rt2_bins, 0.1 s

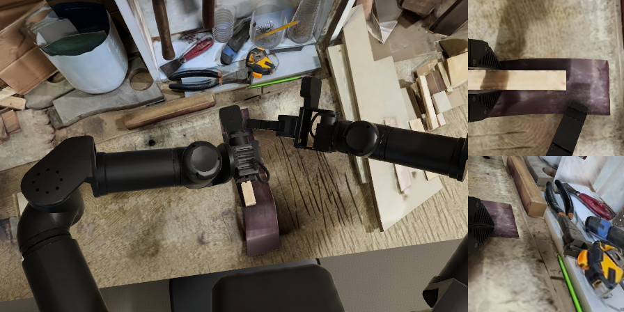R 503 -59 16, 39 67 -63, 5 -70 -71, 0. L 378 -21 30, 6 0 -100, 8 -100 1, 26. Camera 153 32 993, 26 -3 -96, -13 -99 0

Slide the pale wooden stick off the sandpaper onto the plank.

0 128 128 128 128 128 128 254 133 128 128 129 127 128 255
